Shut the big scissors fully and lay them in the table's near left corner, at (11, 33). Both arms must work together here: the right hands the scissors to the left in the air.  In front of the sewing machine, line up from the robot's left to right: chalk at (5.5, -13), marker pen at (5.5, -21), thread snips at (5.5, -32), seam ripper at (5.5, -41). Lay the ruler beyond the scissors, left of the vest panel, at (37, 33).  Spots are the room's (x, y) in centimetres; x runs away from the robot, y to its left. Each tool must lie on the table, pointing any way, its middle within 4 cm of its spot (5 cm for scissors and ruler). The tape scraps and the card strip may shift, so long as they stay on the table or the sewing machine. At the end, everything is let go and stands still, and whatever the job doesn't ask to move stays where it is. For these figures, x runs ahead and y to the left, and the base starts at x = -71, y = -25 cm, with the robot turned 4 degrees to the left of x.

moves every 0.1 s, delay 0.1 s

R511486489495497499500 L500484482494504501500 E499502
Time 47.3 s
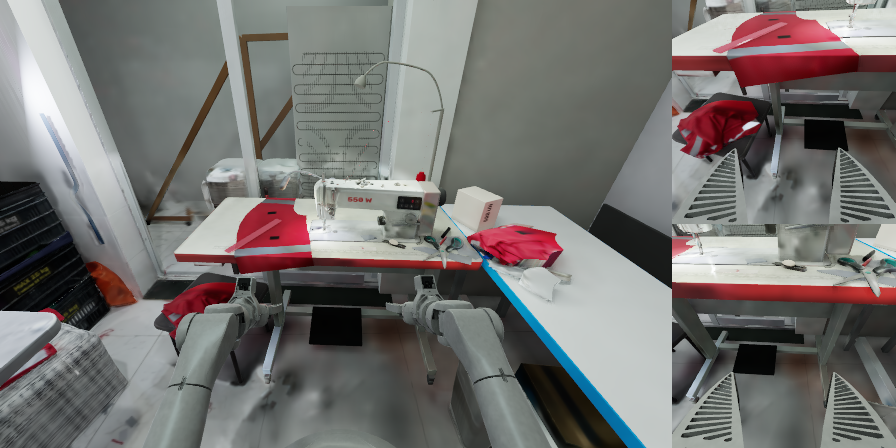C530 R559668407497566575600501503119e554604263 L440666404496566575600502504119e436603259 E500530

R522473478490494498500 L501469464488509502500
R530463477489494497500 L499461459489511503500
R520476488494497498500 L498475477495507502500
R509488499 L498491494
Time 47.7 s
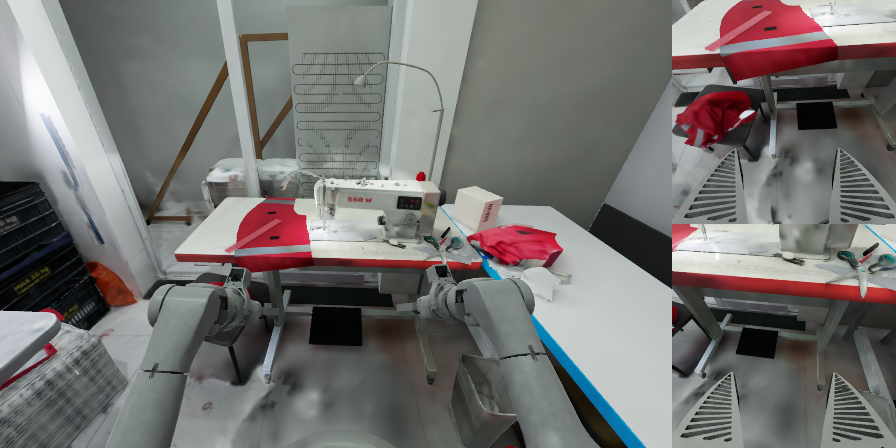C530 R567658399495576565600498510119e561603267 L440655391502575566600504493119e429602260 E500530

R500497501 L502499500
R499498501 L503499500
L503499500
L503500500
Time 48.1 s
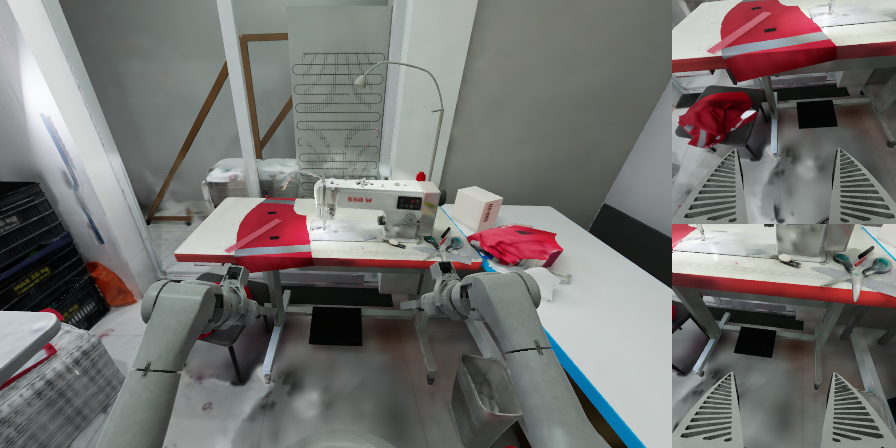C530 R567658399495576565599499510119e562603268 L441654391502575566600504492119e428601260 E500530

hold
hold
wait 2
R509489492498493500500 L501491490498507500500
R517478483497486500500 L501482480496515500500
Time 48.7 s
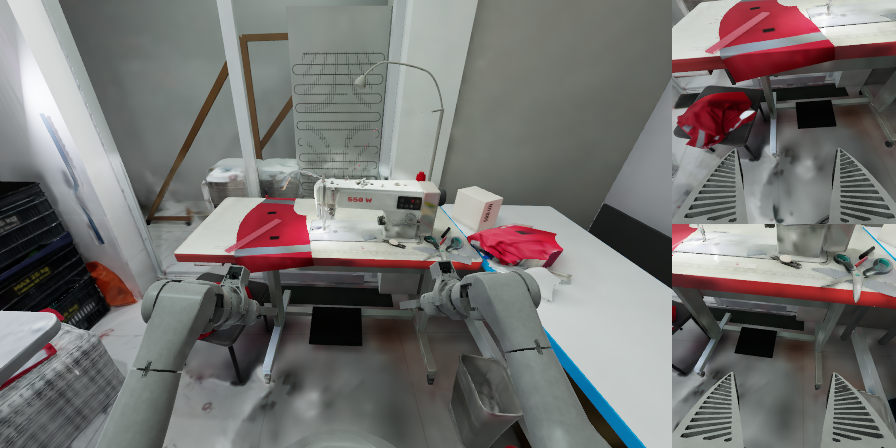C530 R566656398490576564599501515119e569602268 L444653390508575566599502487119e422598260 E500530

R530472481496486497500 L491479473494517503500
R533475478494487496500 L486473468493519504500e409428508
R536472474492487495500e597451506 L484466463491520505500e416416510
R544468475491489493500e587443508 L482463462491519506500e430412512
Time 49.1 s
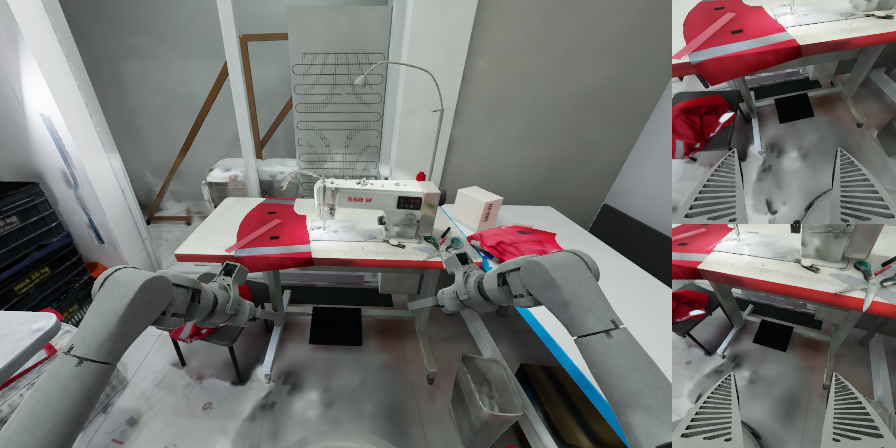C530 R571647390478580556594503533119e595593270 L447647381522580557594498466119e400581261 E500530

R544467478491493493500e571437511 L482462465490514507500e447411516
R544467484492497493500 L480465473491508508500e466420518
R537470485491500493500 L483465479491503508500e481430522
R535469486490502493500 L482464486492499509500
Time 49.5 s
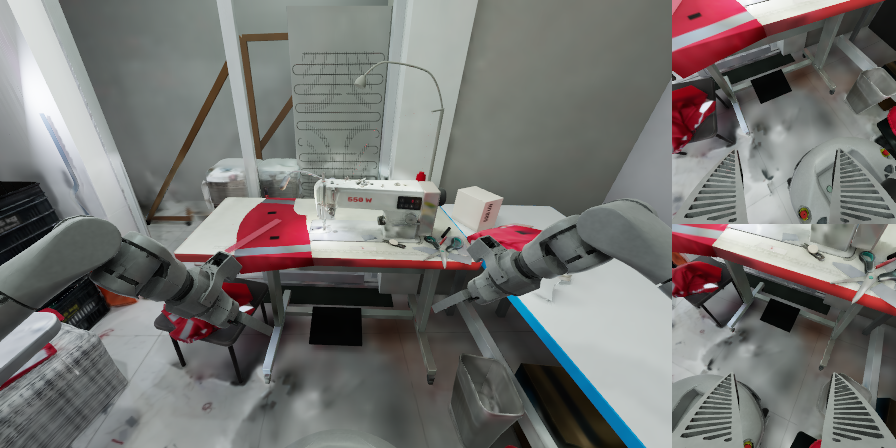C530 R582636379478589540591504542119e619570276 L446636363525589537587496452119e384554268 E500530

R538464490491503492500 L485463486492497509500
R538458494492503493500 L487461486492496509500e500448526
R536452498493504493500 L490460484491496509500e503440526
R534448496493504494500e508424516 L489453492493495509500
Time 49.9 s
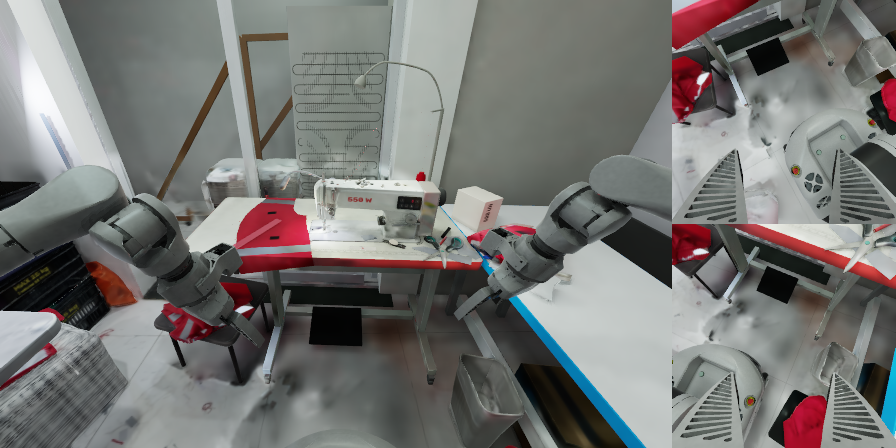C530 R592631369487596524592503540119e627548282 L445629349515597519589496454119e383534277 E500530

R527455501496504496500e505442511 L491461505499496506500e504447513
R521461505499503497500e504457505 L494469511502497503500e502467505
R515468510502503498500e502472502 L497475519505499501500
R506475516504502500500 L499493507
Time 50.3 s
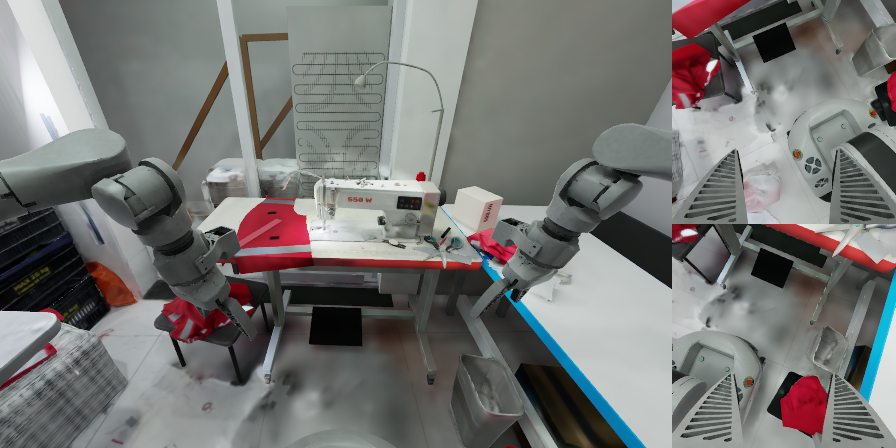C530 R598620369491598520593501538119e628535285 L443619350509598518590499457119e384521282 E500530

R502493506 L500499502
R502500501
R502501500
R502501500
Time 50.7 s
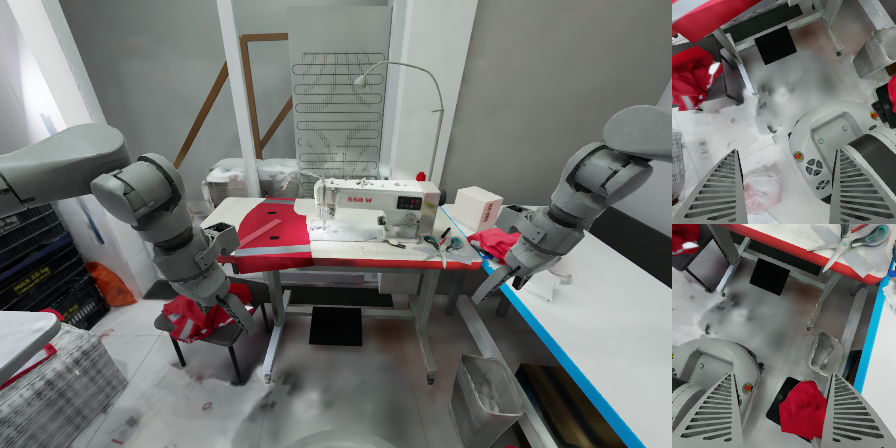C530 R598619370491597521593501537119e628533285 L443619351509598518590499456119e384520282 E500530

R502501500
hold
B505500499
B510501498
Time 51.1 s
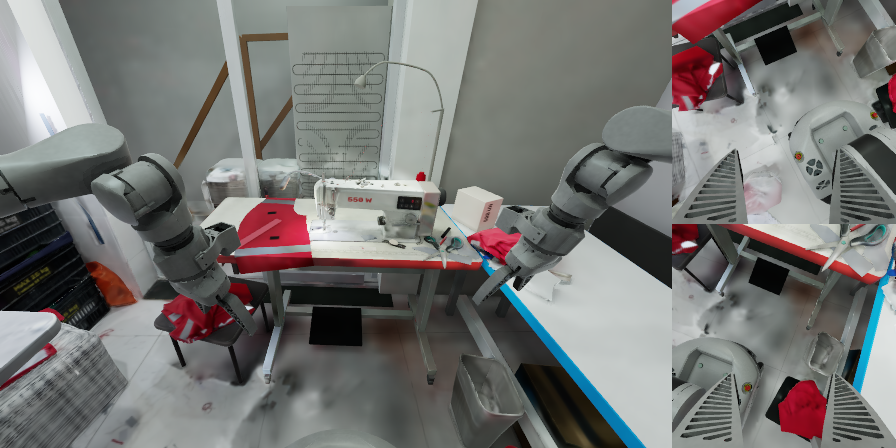C530 R598619370491597521593501537119e628533285 L443619351509598518590500456119e384520283 E500530

B515501498
B519502497
B521502497
B522503497
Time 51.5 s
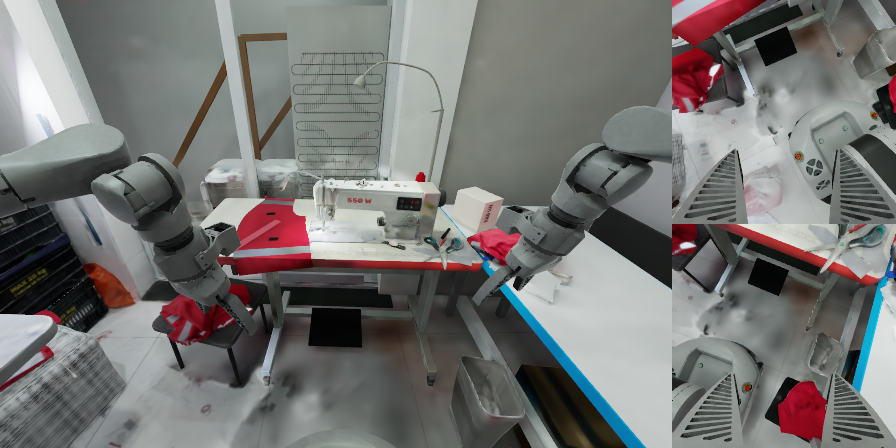C530 R599619371491597521593501538119e629534286 L443619350509598518590500457119e385520281 E500530

B522503497
B522503497
B522503497
B522504497
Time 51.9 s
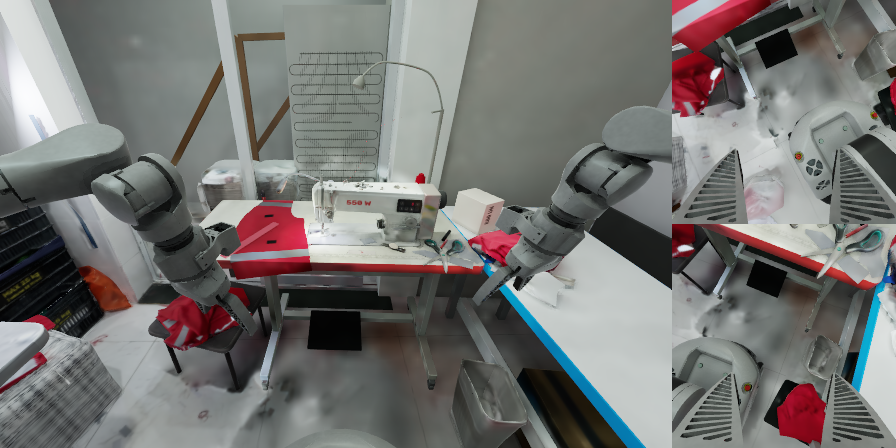C531 R594618371491597521594501535119e622532285 L438618355510598518589500455119e378519287 E500530

B522504497
B522504497
B522504497
B522504497
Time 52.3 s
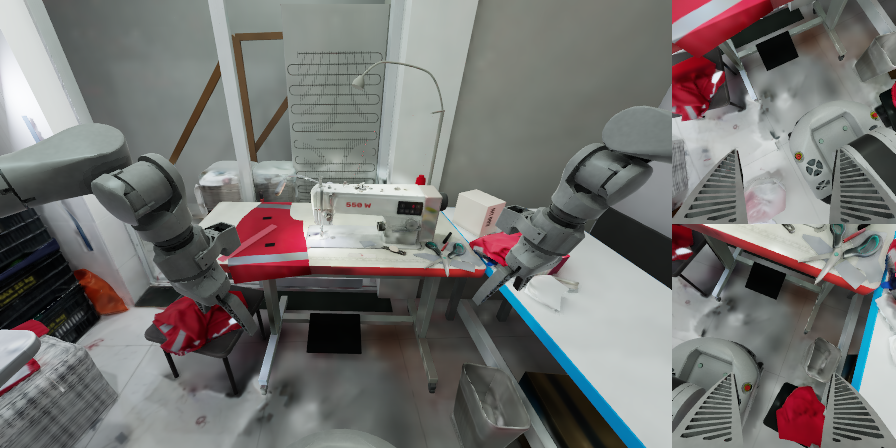C530 R597619371491597521593501537119e627533286 L442618352509598518590500457119e383520283 E500530

B521504497
B521504497
B521504497
B522503498
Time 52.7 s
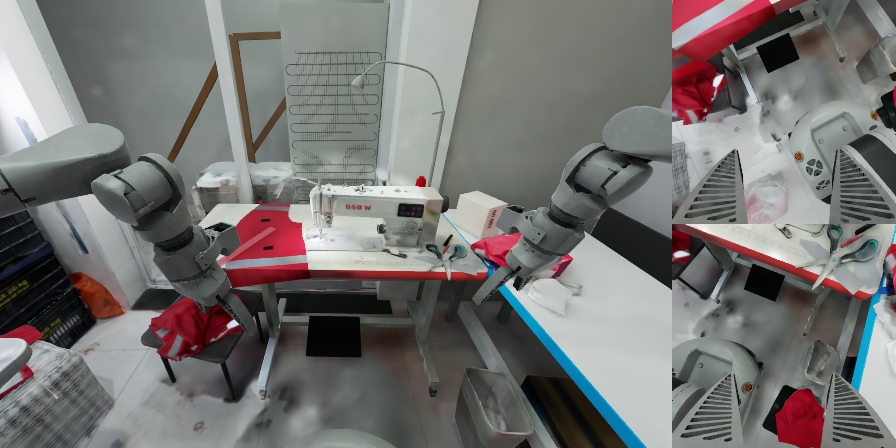C529 R598619373491597521593501538119e628534288 L442619352509598518590500457119e384520283 E500530

B522503498
B522503497
B522504497
B522504497
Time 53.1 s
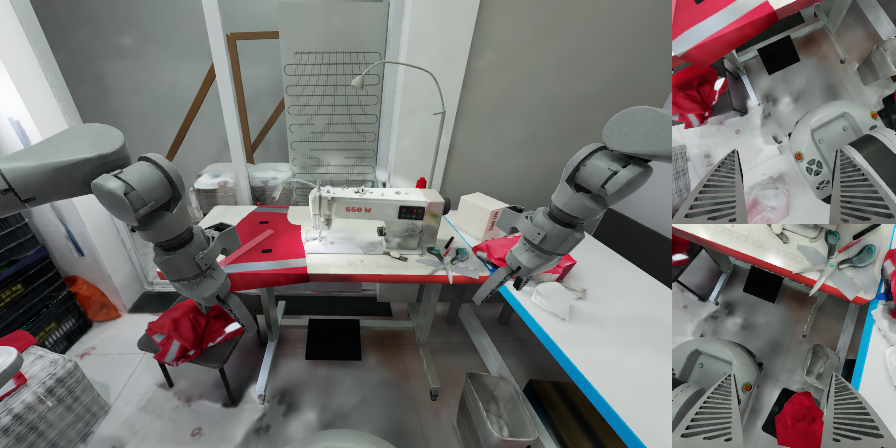C530 R599619372491597521593501536119e628533287 L443618353509598518590500456119e384520285 E500530

B522504497
B522504497
B522504497
B522504497
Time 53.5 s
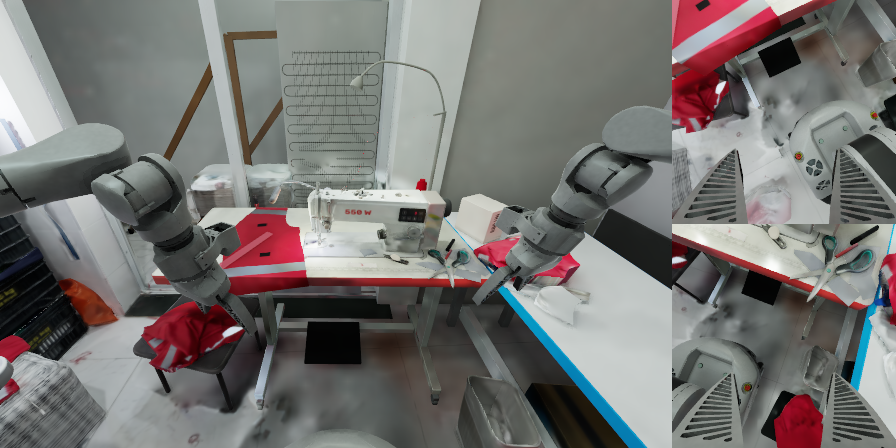C530 R598619371491597521593501537119e628533286 L443619351509598518590500457119e384520283 E500530

B522504497
B522504497
B522504497
B521504497
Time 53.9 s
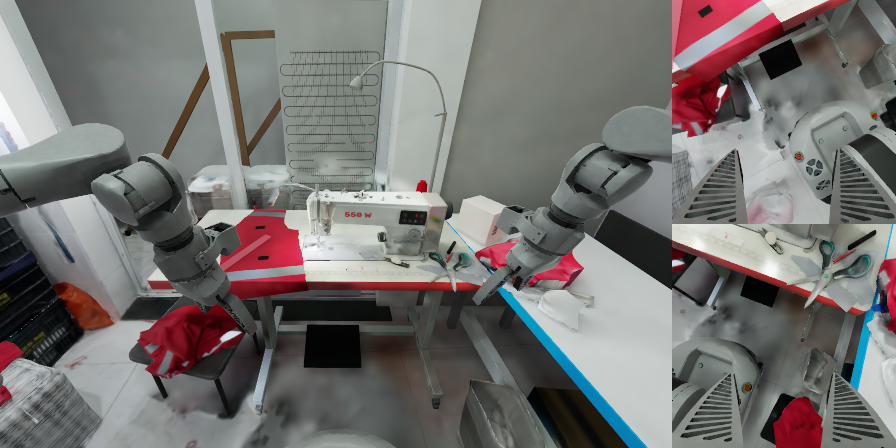C530 R600621368491597521593501537119e630535283 L445620348509598518590500457119e386522279 E500530

B521503497
B521503497
B522503497
B522504497
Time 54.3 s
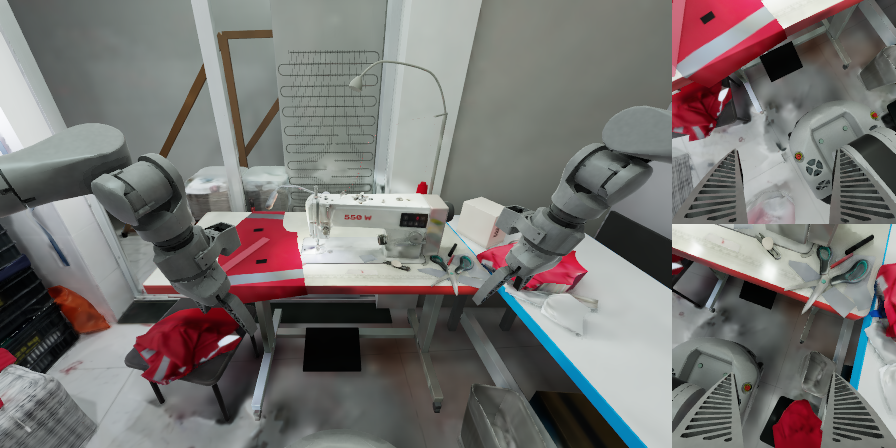C530 R597620371491597521593501537119e626534285 L441619352509598518590500456119e382521283 E500530

B522504497
B522504497
B522504497
B522504497
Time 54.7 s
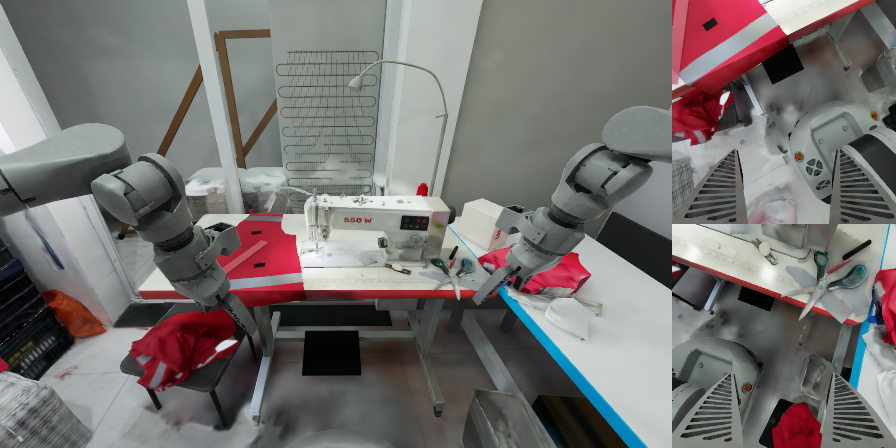C529 R599613375491597521593501537119e628527289 L443612356509598518590500456119e384514288 E500530

B522504497
B522504497
B522504498
B522504498
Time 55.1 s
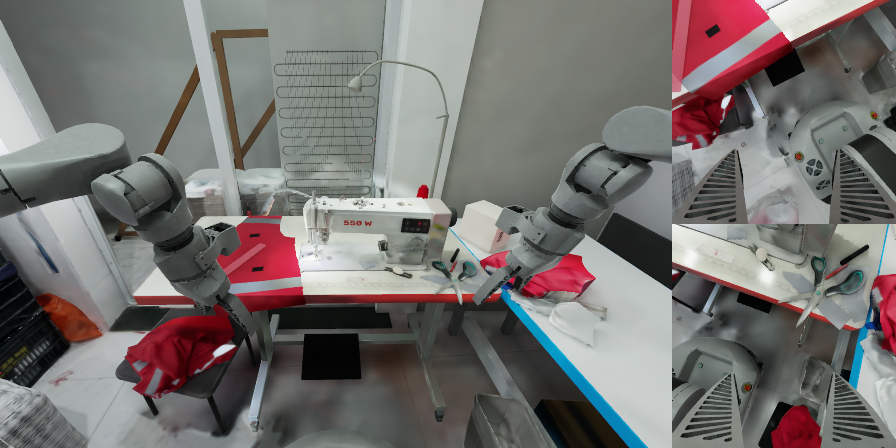C529 R599617373491597521593501536119e628531287 L444616355509598518590500456119e384518287 E500530

B521504497
B521504497
B521504497
B522503497
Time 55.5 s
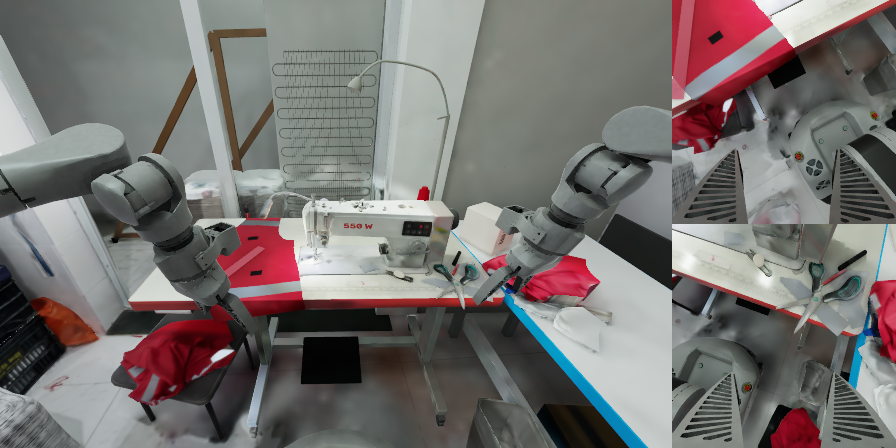C530 R599618371491597521593501537119e628532286 L444618353509598518590500456119e384519284 E500530

B522503497
B522503497
B522504497
B522504497
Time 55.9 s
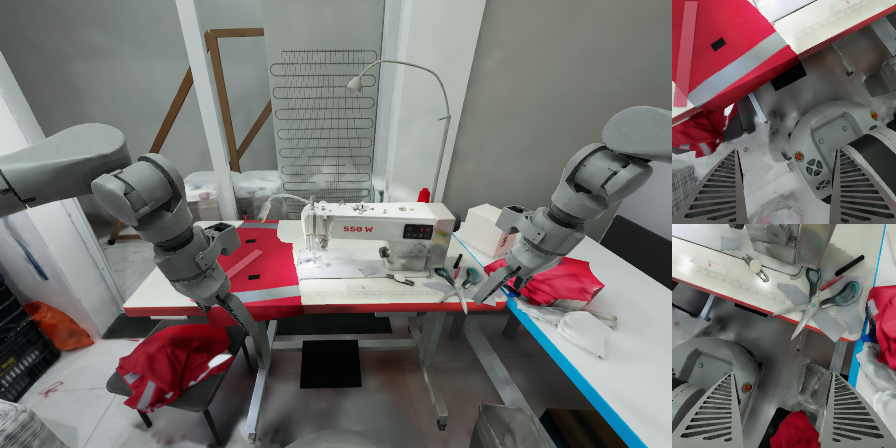C530 R598620373491597521593501537119e628534288 L443620354509598518590500456119e384521285 E500530

B522504497
B522504497
B522504497
B522504497
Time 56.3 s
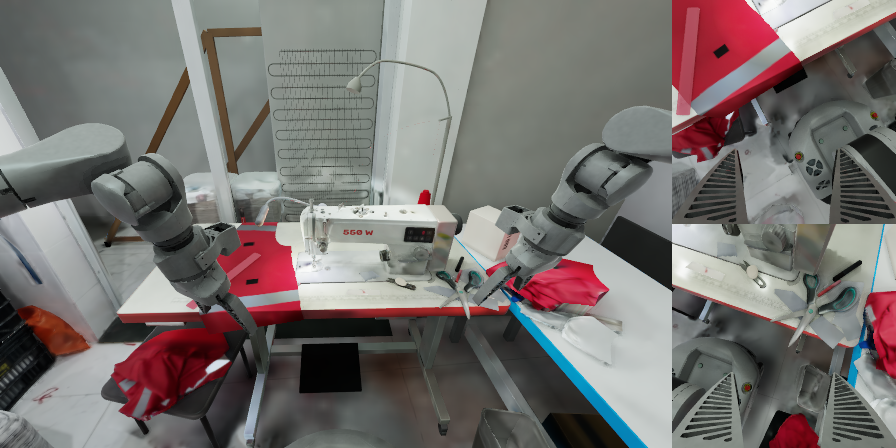C530 R599619371491597521593501538119e630534287 L444619351509598518590500457119e386520282 E500530

B521504497
B521504497
B521504497
B521503497
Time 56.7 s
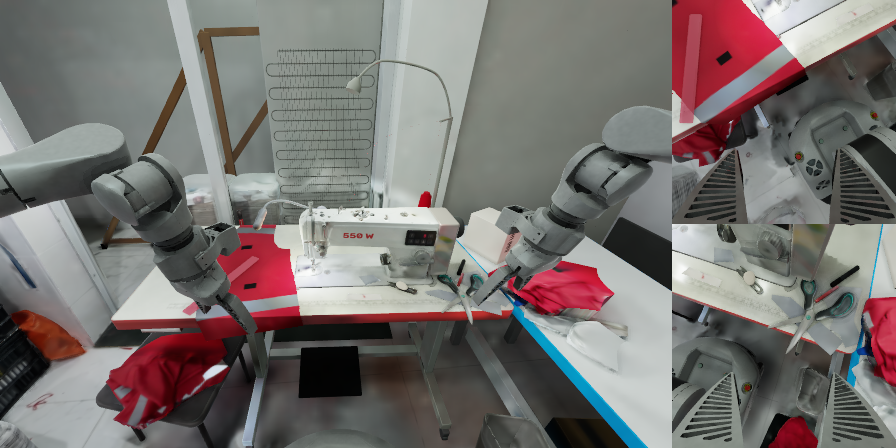C529 R598619372491597521593501536119e627533287 L442619354509598518590500456119e383520286 E500530

B522503497
B522503497
B522504497
B522504497
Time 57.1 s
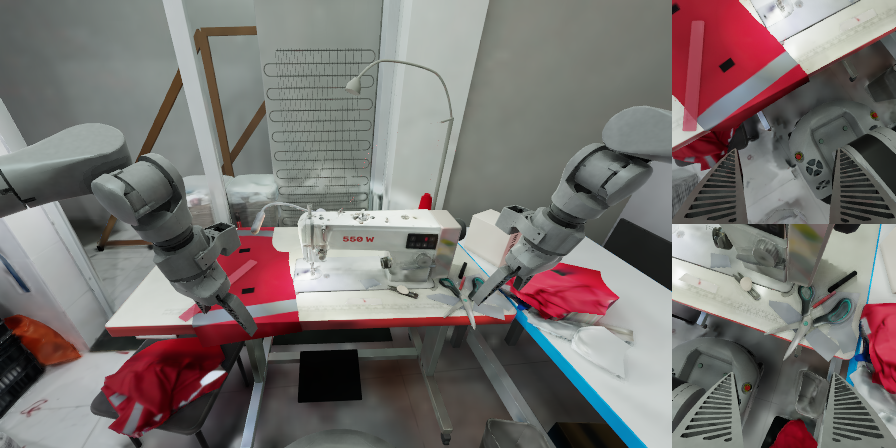C530 R597623372491597521593501537119e627537286 L442623353509598518590500456119e383524284 E500530

B522504497
B522504497
B522504497
B522503497
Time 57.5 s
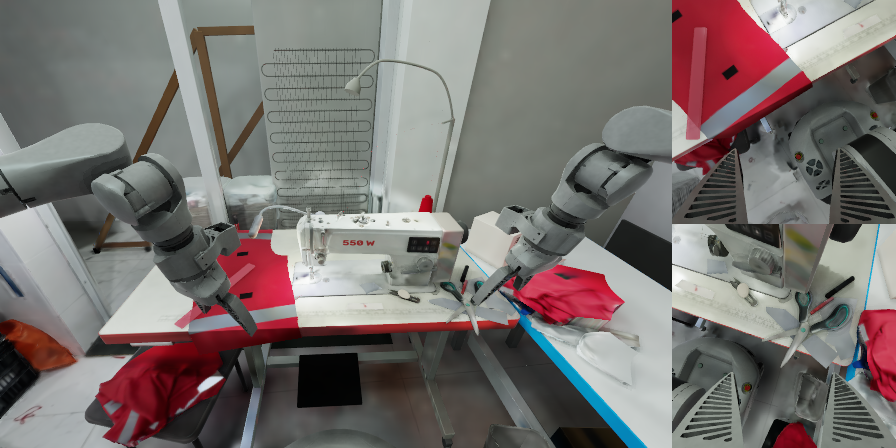C530 R598619372491597521593501537119e627534287 L442619353509598518590500456119e383520284 E500530

B522504497
B521504498
B521503497
B521503497
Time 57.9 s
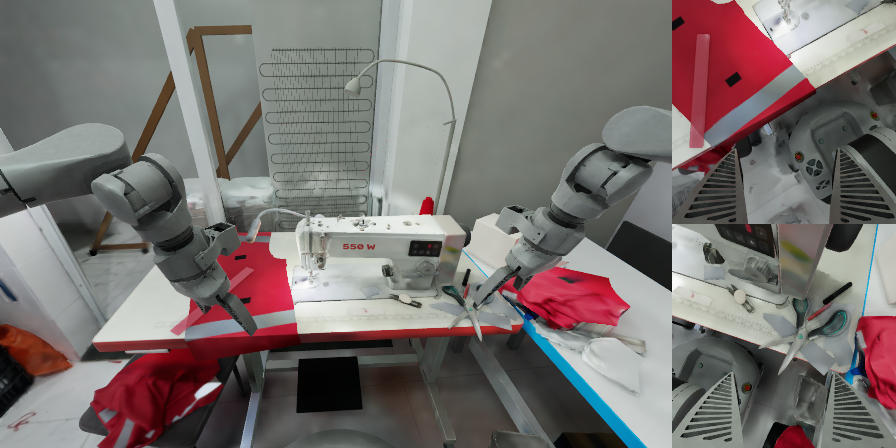C530 R596618366491597521593501537119e625532281 L440618348509598518590500456119e381519279 E500530

B522503497
B522503497
B522503497
B522503497
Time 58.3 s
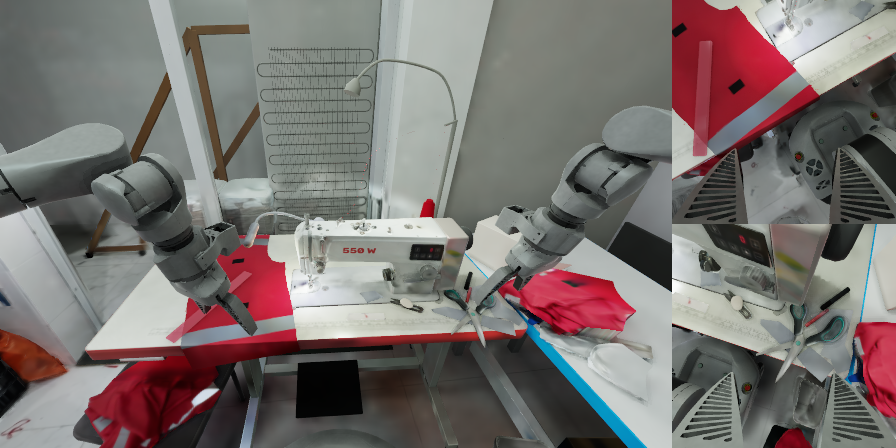C529 R599616373491597521593501538119e629530288 L443615353509598518590500457119e385517284 E500530

B522503497
B522503497
B522503497
B522503497
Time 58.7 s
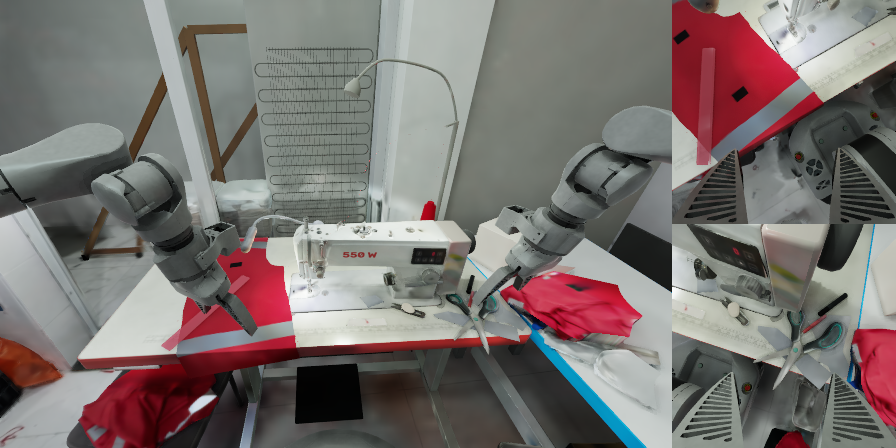C530 R602621371491597521593501537119e632536286 L446621352509598518590500456119e387522284 E500530

B522503497
B522503498
B521503498
B521503497
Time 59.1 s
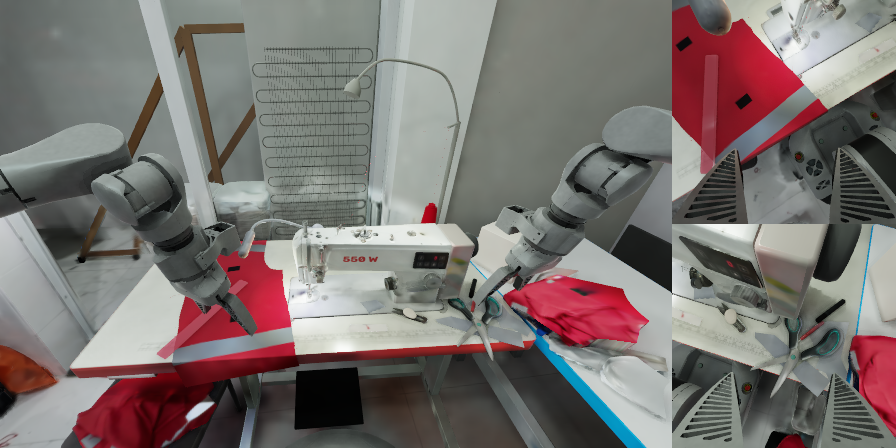C530 R596620372491597521593501537119e625535286 L440620353509598518590500456119e381521284 E500530

B521503497
B522503497
B517502498
B512502498
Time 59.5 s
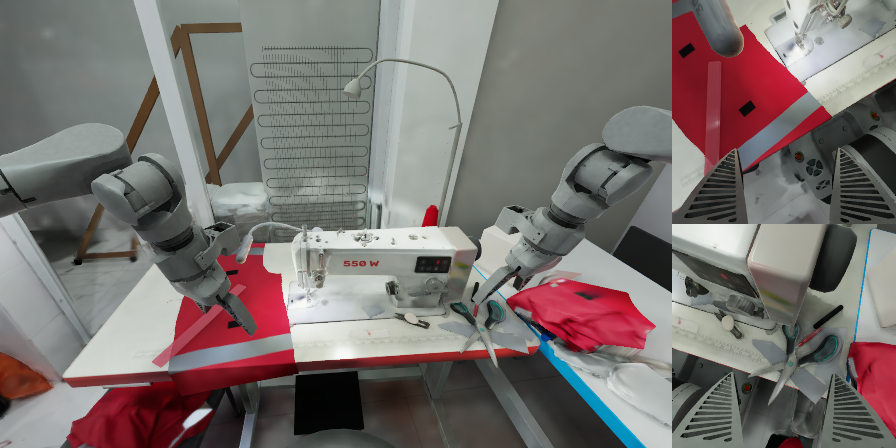C530 R596620371491597521593501537119e626534285 L441619352509598518590500456119e382521283 E500530

B507501499
hold
hold
hold
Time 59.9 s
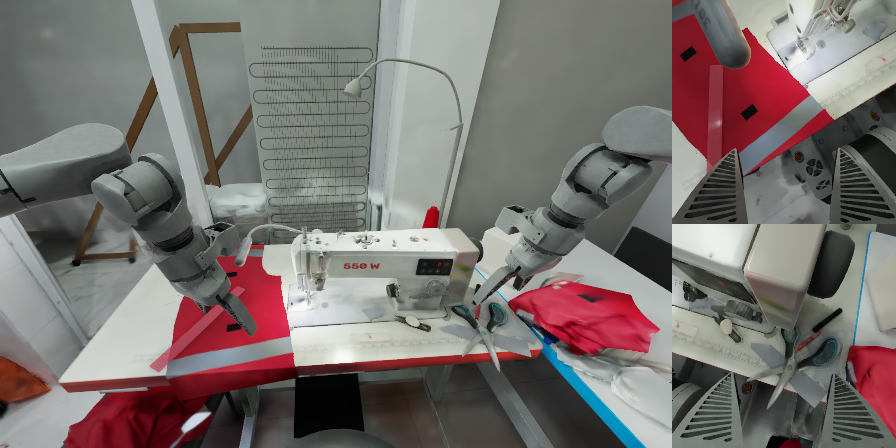C530 R598619371491597521593501537119e628534285 L443619351509598518590500457119e384520282 E500530

hold
R507510508502507502460
R515520516503515504460
R519526518502518506460
R519525519502518506460
